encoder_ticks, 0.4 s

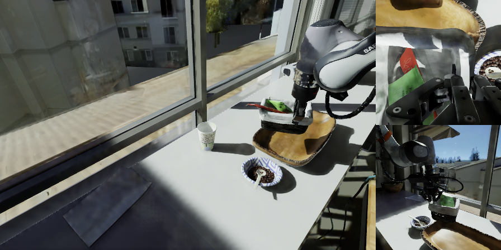R joints -3 -13 -22 -150 -17 142 -26, 398 -200 207, 4 -13 -99, -24 96 -13, 11. Camera 317 548 661, 51 -65 -56, -81 -58 -6
2013,1905,1794,346,1849,3668,1748,11

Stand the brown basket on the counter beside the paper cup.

2067,1936,1854,373,1875,3651,1843,0
